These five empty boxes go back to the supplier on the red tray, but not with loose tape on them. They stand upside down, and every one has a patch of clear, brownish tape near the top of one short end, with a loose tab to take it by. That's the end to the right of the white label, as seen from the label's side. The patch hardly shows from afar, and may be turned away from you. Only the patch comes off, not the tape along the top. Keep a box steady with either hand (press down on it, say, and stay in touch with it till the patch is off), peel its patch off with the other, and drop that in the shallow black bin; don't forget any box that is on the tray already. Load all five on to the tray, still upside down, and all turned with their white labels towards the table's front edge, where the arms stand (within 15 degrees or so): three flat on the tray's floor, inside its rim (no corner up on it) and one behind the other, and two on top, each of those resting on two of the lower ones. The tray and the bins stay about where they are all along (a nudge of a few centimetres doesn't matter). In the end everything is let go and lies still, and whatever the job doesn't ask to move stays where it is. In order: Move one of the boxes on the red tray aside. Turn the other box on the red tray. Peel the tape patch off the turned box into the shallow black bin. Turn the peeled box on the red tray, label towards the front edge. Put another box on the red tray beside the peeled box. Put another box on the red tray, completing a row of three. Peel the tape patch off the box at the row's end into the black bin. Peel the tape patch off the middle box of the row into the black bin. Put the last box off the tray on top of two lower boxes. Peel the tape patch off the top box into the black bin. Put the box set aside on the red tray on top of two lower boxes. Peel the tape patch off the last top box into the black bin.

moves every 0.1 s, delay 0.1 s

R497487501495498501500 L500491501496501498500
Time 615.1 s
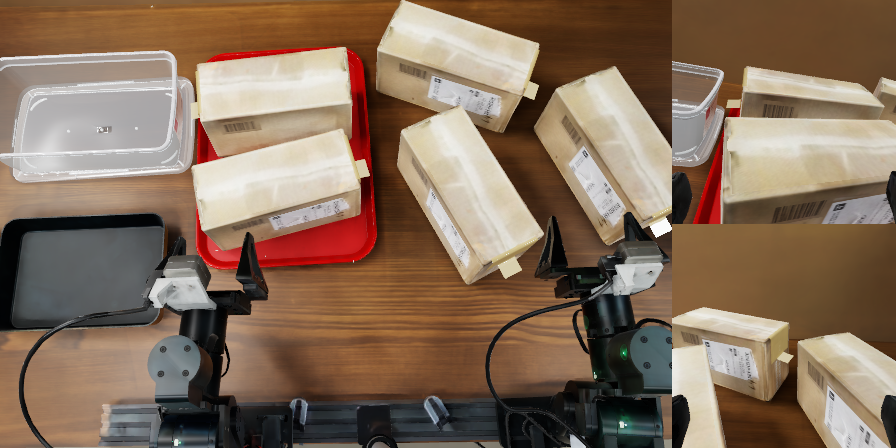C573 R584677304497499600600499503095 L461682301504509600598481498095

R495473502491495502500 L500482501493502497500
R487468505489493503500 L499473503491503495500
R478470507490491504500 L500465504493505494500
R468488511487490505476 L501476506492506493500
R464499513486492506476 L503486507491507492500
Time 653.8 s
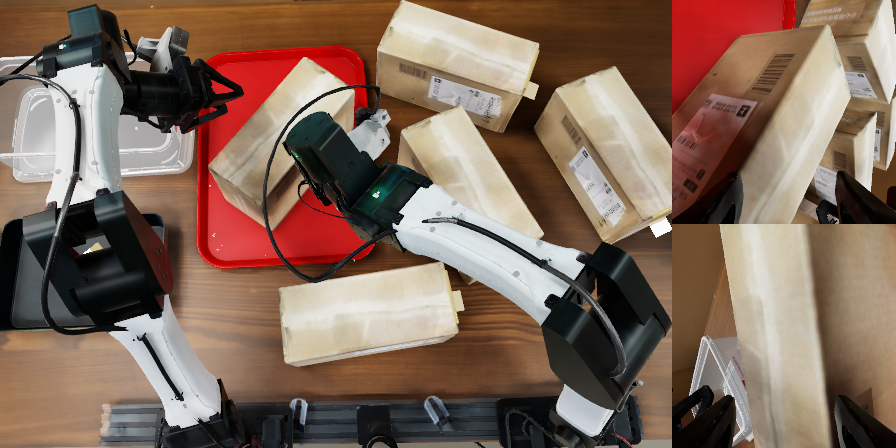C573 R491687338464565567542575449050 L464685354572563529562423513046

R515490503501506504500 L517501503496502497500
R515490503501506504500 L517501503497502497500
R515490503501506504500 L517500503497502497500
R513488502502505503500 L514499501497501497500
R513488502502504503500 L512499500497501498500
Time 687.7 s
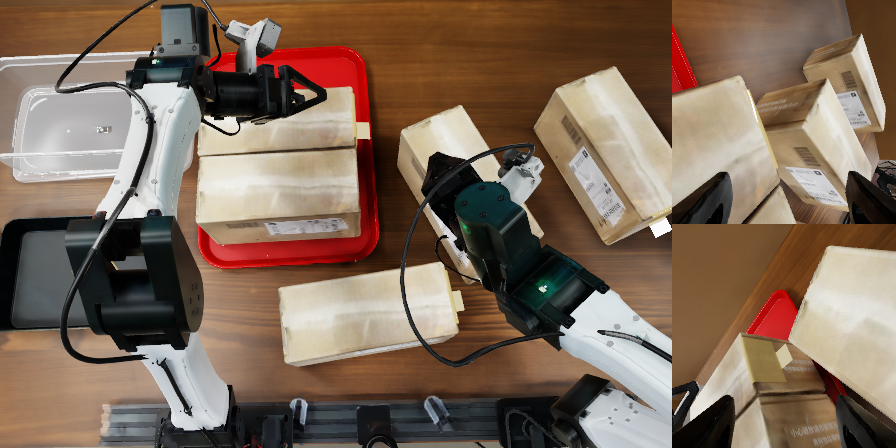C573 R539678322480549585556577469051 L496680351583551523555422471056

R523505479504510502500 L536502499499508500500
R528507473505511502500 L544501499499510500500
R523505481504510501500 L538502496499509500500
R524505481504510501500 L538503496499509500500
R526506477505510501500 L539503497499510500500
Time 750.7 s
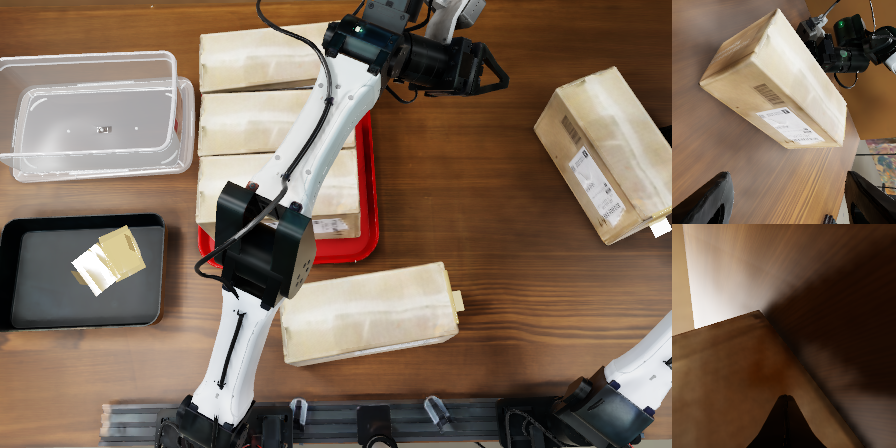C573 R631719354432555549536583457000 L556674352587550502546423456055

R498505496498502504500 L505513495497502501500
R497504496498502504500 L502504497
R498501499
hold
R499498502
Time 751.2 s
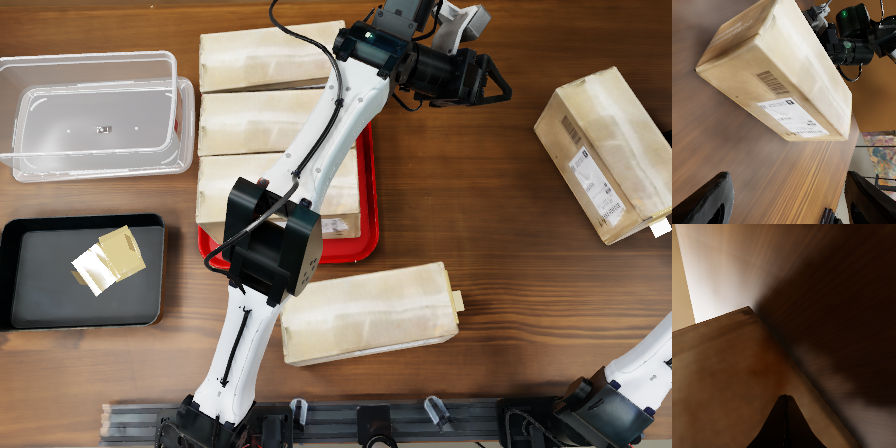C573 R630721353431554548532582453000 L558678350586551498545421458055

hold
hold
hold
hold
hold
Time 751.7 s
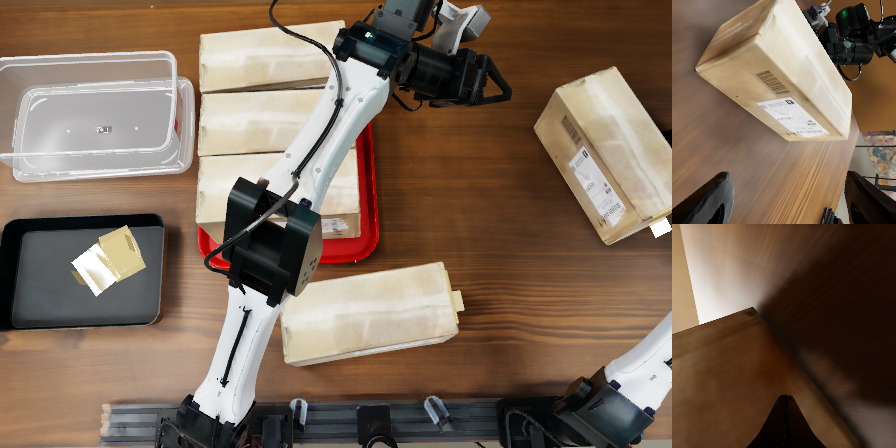C573 R630721353431553549531583454000 L558679350586551498545421458055

R489494498502499499500
R478488497504498499500
R469484492503498499500
R467474494505498497500
R464472494505499497500
R463477491503499498500
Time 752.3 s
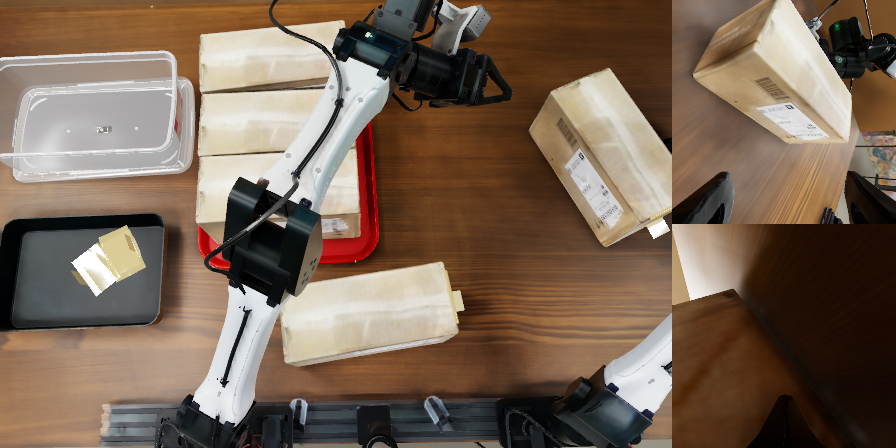C573 R621724348431553549532584455000 L558679350586551498545421458055

R463483489
R464485488
R463486488
R464485488
R464485489
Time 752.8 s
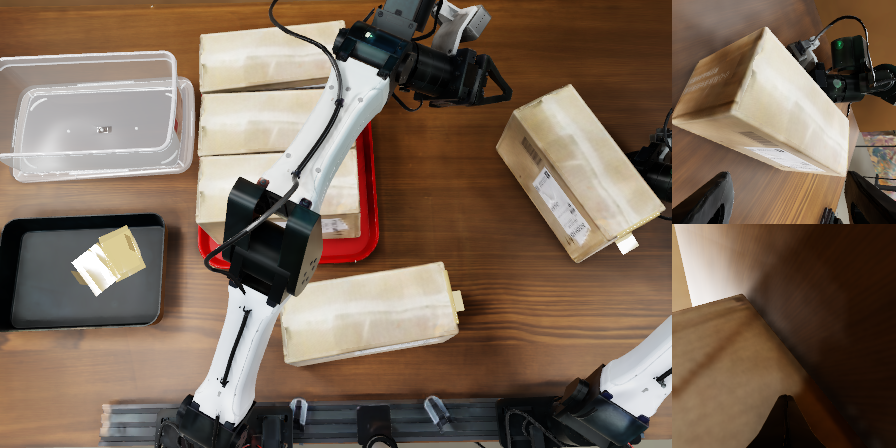C573 R607723342431552550532584456000 L558679350586551498545421458055

R465486489
R466487489
R468488489
R478488494
R489489499
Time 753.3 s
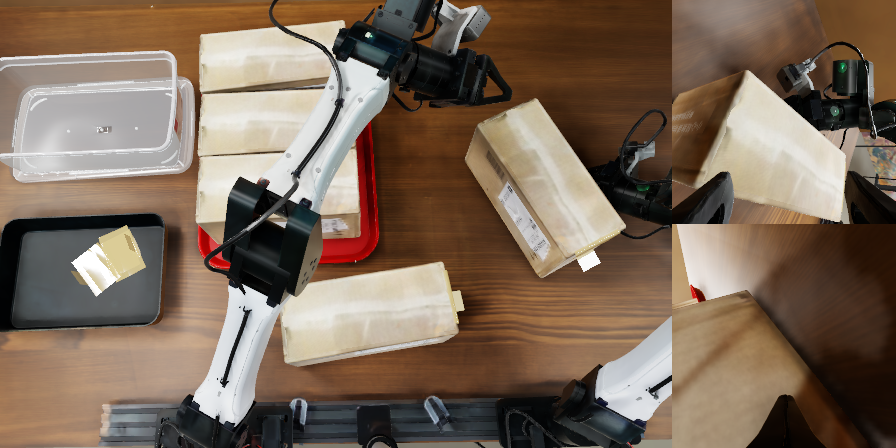C573 R593722336430552550532584457000 L558679350586551498545421458055

R499490504500501498500
R507487506
R512485507501500497500
R515483510502500496500
R518482514505500494500
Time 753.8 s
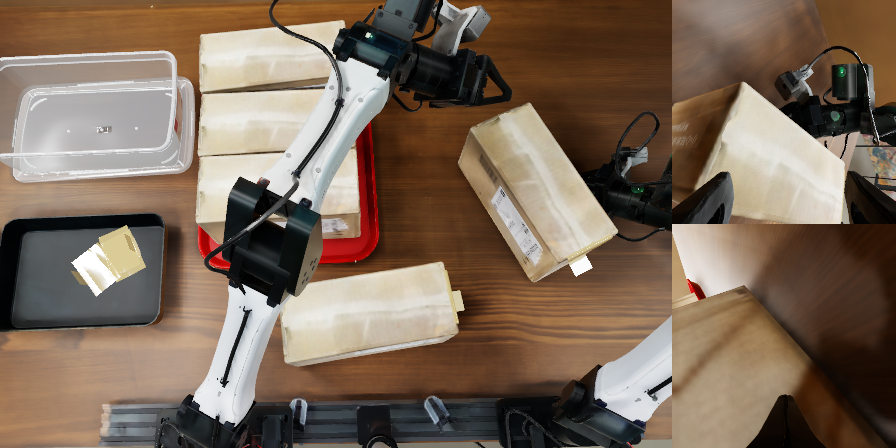C573 R591721335429552547528583451000 L558679350586551498545421458055

R517485512505500494500
R515487510504499495500
R515488510504499495500
R516489511504499494500
R514491509504499495500
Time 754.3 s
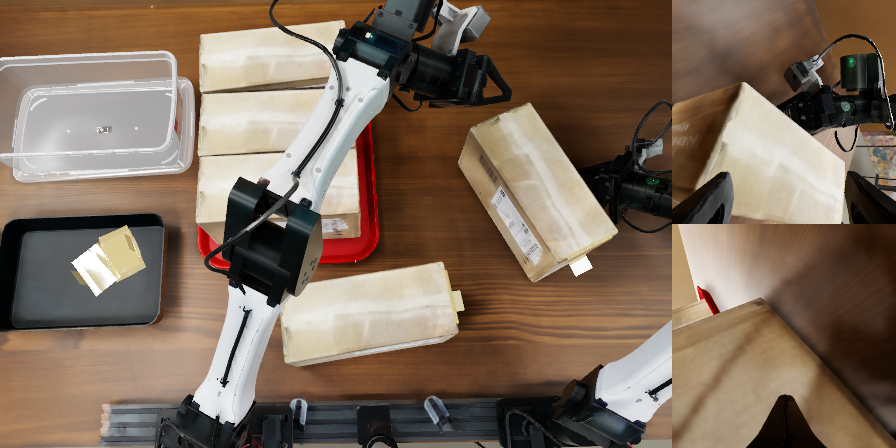C573 R595717337429552548528583451000 L558679350586551498545421458055

R511494508503499495500
R509496507503499495500
R507496506503499495500
R507497506503499496500
R507497506502499496500
R507497506502499496500
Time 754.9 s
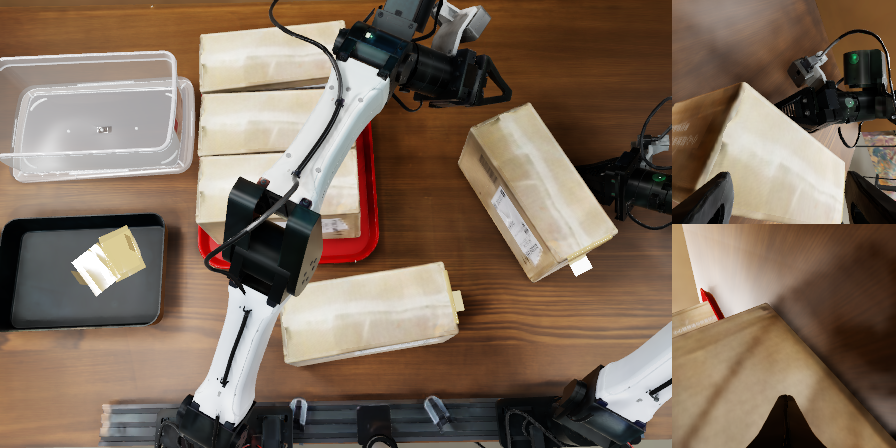C573 R597716337430552548529583452000 L558679350586551498545421458055

R506497505502499496500
R504499502501500497500
hold
hold
hold
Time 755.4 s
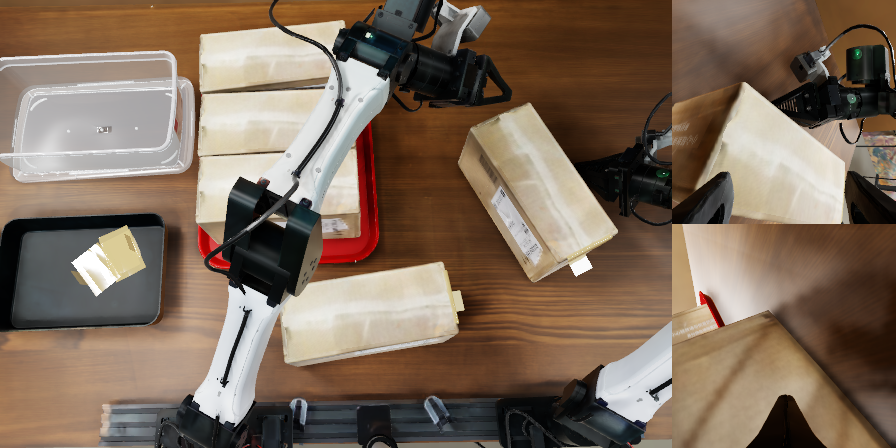C573 R598716339431554549532583454000 L558679350586551498545421458055

hold
hold
R497485497502502497500 L499502502500499500500
R496471493503504494500 L498505504501498501500
R494458489503506493540 L499504504501497501500
R493452489502507494540 L501501505502497500500
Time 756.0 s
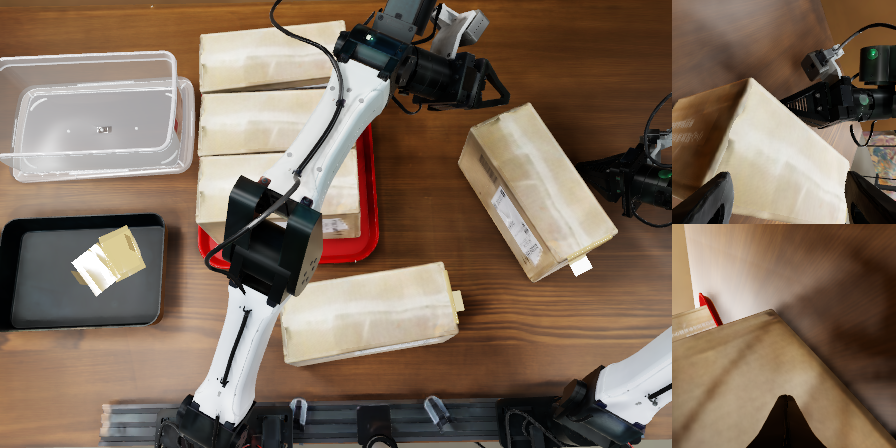C573 R599712337435556551535582455009 L558681350585552498547422459055

R493457489500508497538 L502497503502497499500
R492462485499509498517 L503494502
R491464482498510498507 L503491501
R491464481499510497500 L503487503502498498500
R492468475501511495500 L503488503502498498500
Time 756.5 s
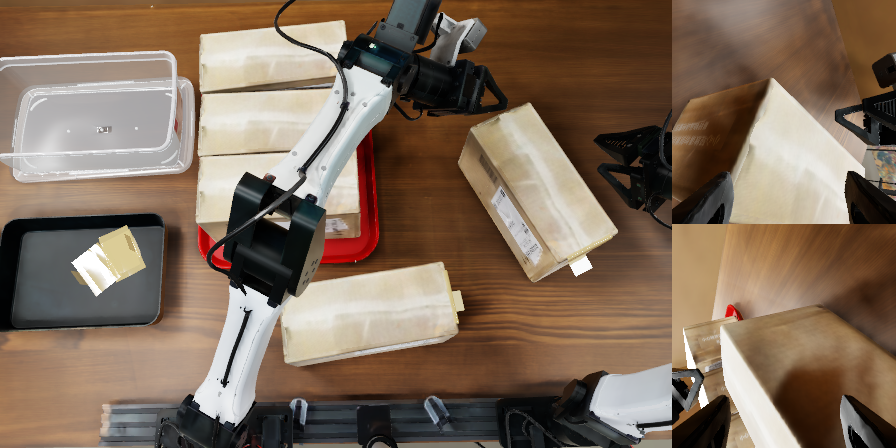C573 R599692334446557562538582457056 L558686351585553499548422460055

R491474469502513494500 L504490503502497498500
R491480468502513494500 L504492503501498499500
R492490466503515494500 L504492502
R491501462503516493500 L505491502501498498500
R492509467500514496500 L505490504502498498500
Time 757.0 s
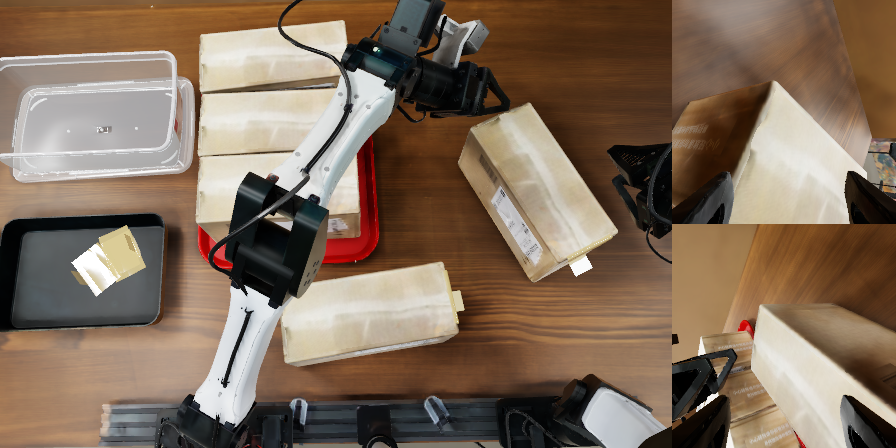C573 R596679322463556574541581459056 L559687351585553500549422461055

R493510468500514496500 L505492504501498498500
R494512467501515495500 L504495503
R493513468501514495500 L504495503
R495512471501513495500 L504496504
R497515475500512497500 L504497503
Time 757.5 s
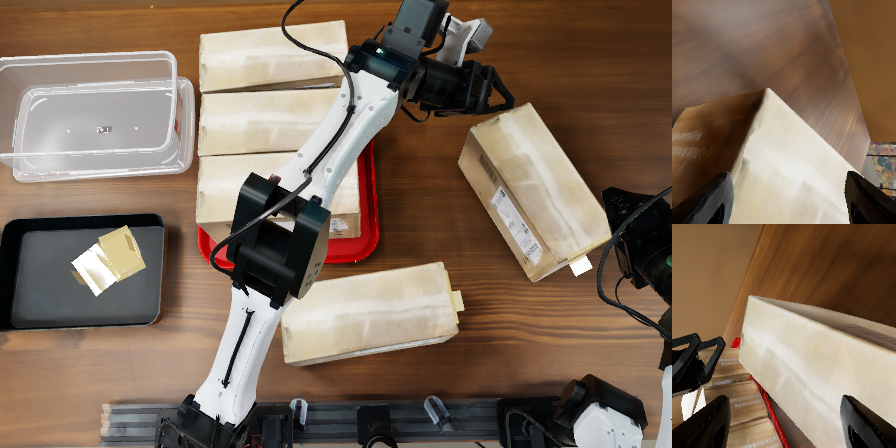C573 R592679308481553583543580459056 L561686351585553501549422460055

R499517477499512498500 L504498504500498498500
R500515481499510498500 L504498504
R500514486499509499500 L503500503
R500514489499507499500 L503500502
R500515490498507500500 L503499502
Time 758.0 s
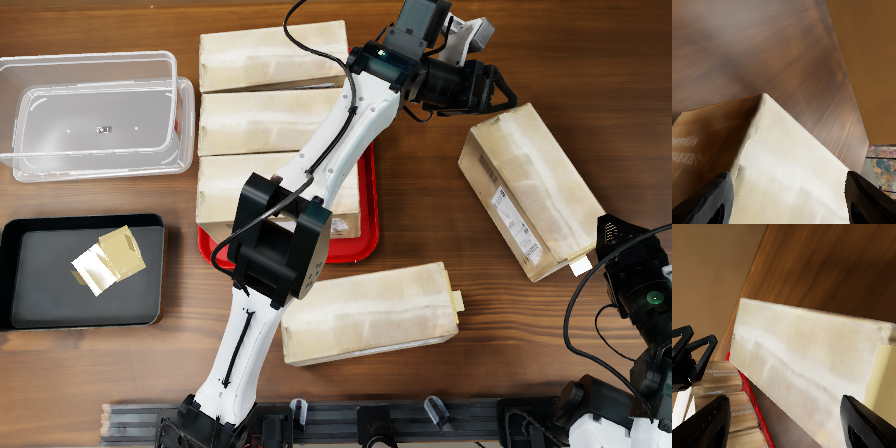C573 R591680300493550586544579458056 L562686351586552502548422461055

R500515490498507500500 L503499503
R500514490499506500500 L503499503
R501514491499506500500 L503499503
R501513492499506500500 L503500504
R501512495498504501500 L502500503
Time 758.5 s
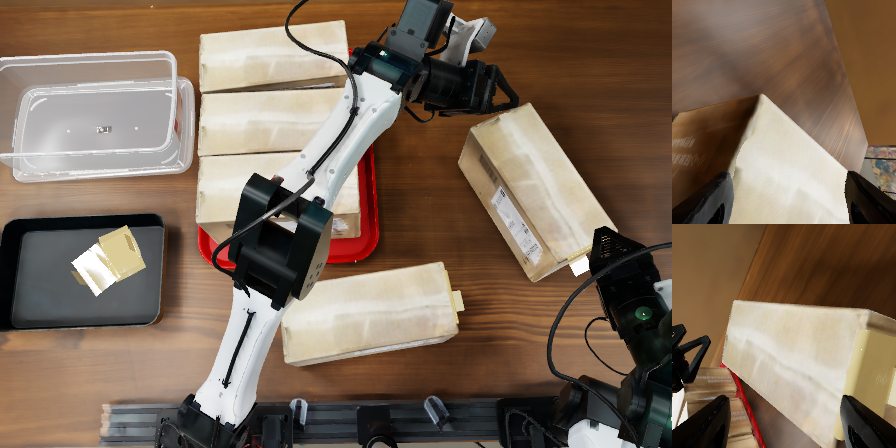C573 R590682296499549587544579457056 L562686351586551502548422461055

R502511497498504502500 L501500503
R502511498498503502500 L501500503
R501511498498503502500 L501500503
R501510499498502502500 L501500502
R501510499498502502500 L501500502
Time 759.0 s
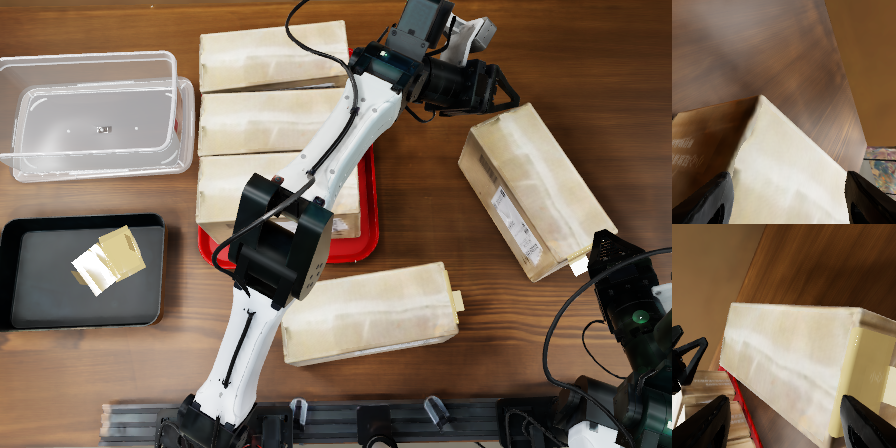C573 R590683296501549587544578456056 L563686352586551502548421461055

R500508499 L501501502
R500504499
hold
hold
hold
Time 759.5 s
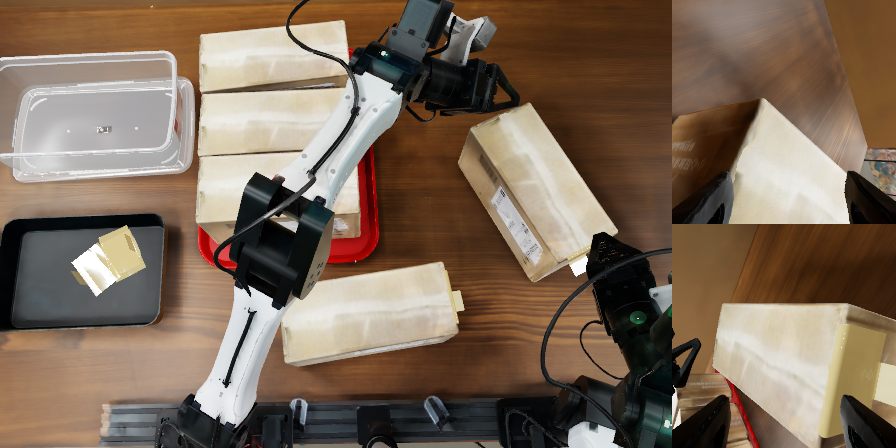C573 R591685295501550587542578454056 L563686352586551503548421461055

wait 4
R501514507 L506507505501500499500
R503527513 L512513510502501498500
R504529513 L512517509502501498500
R503529507498501501500 L506529502499501500500
R501525503501501500500 L499535497497500501500
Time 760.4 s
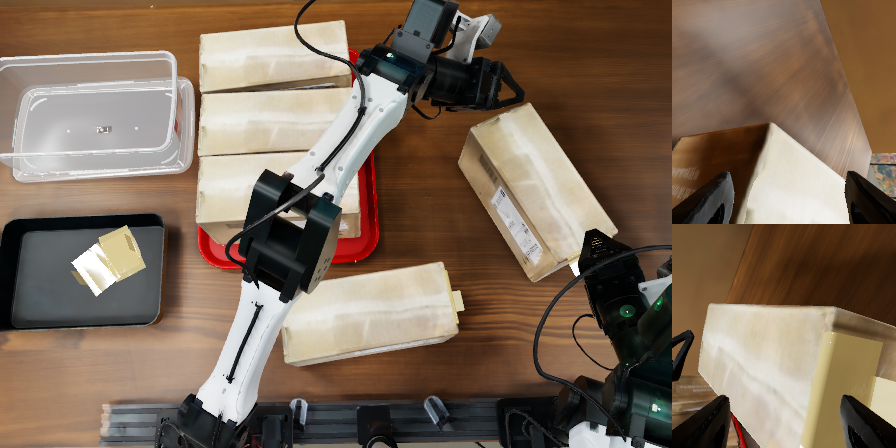C573 R591692299501549587542579455056 L566690356587549504546422458055

R500519501 L496532495496500502500
R498508506 L498521487495500503500
R497499513500501500500 L502503485498500501500
R494496513500500502500 L508497476498503499500
R493494510500499503500 L512488469497506497500
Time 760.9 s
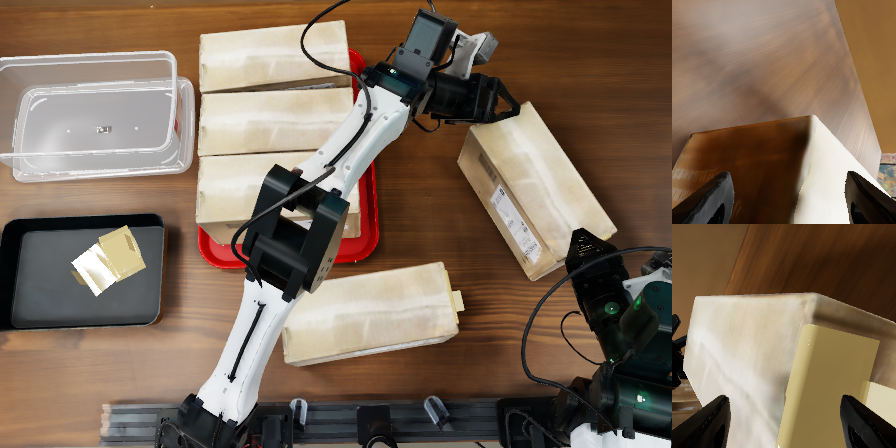C573 R590698302500548588543579457056 L567699354587550503547421459055

R492488507503497503500 L512481468496508496500
R489484506505494503500 L515482460492511495500
R491474505503496503500 L514462465494510495500
R493464504501497503500 L512442469497509495500
R490448509502496503500 L505425472498507493500
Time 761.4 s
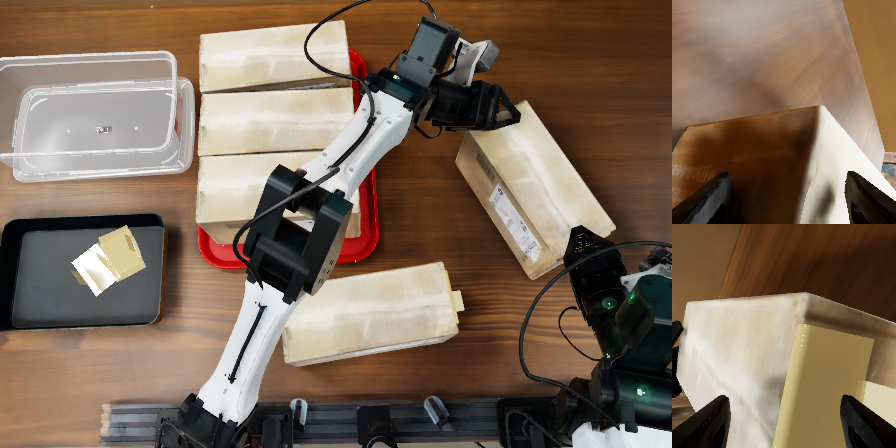C573 R589698302501551586542578453056 L567700353585552502549422462055

R490451512506495502500 L508429476502508491500
R486447514507494502500 L501423477501507490500
R478450517506491503500 L489432476499505491500
R472446523507488503500 L478439477497503492500
R470448524508487503500 L473445476496502493500
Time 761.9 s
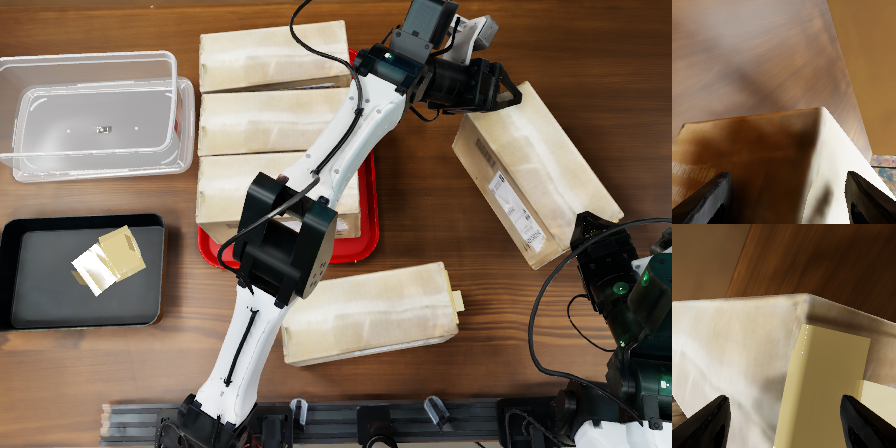C573 R587686304499553585544577453056 L562686354585551507550422462055

R464447525507485504500 L467444476495501493500
R459443527506484504500 L462443476494500493500
R453437530505482504500 L460435478496499492500
R452435531506481505500 L463427478499499491500
R451435531506481505500 L463425476499499491500
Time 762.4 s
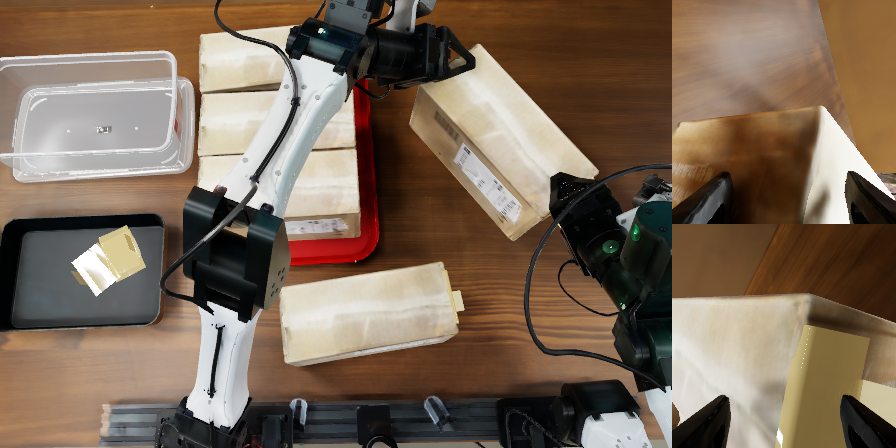C573 R574671313484554583551577460056 L542669358584551519554422468055

R450437530506480505500 L462427475498499491500
R448447529507479506500 L467441476499500491500
R449459527508479506500 L472454476500501490500
R449470525507479506500 L476467475499502491500
R447472524507478505500 L477477474497502491500
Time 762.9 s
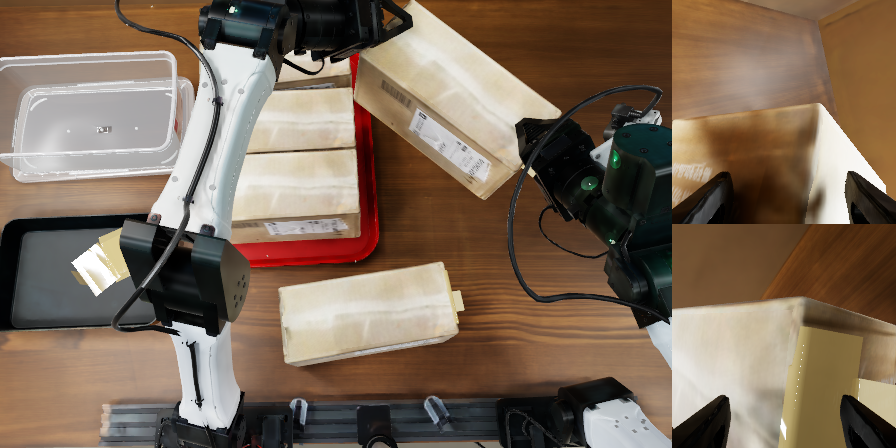C573 R561660325471554579555577468056 L519654362580550533558422476055

R446472524507477505500 L477482476497502491500
R444473523508477506500 L477482476498502491500
R454472516508480506500 L491481474499505491500
R452473515507480506500 L492479474499505491500
R449471518507479506500 L489479475500504491500
